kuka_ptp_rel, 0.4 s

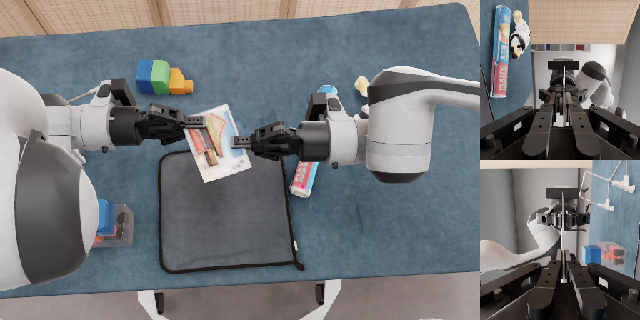R joints -76 54 75 -143 58 134 -101, 439 -17 224, 4 100 -1, -1 -1 -100, 2. L joints -20 28 30 -128 -88 74 18, 484 65 218, -3 -100 0, 1 0 100, 11. Camera 140 1 872, 38 -2 -93, -5 -100 0

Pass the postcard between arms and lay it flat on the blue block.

R: PTP_REL {A1 0.01, A2 -0.21, A3 -0.01, A4 0.01, A5 0.20, A6 -0.26, A7 -0.13}
R: GRIP(0.0)
L: PTP_REL {A1 0.20, A2 0.03, A3 -0.26, A4 0.24, A5 0.25, A6 -0.01, A7 0.09}
L: GRIP(0.2)
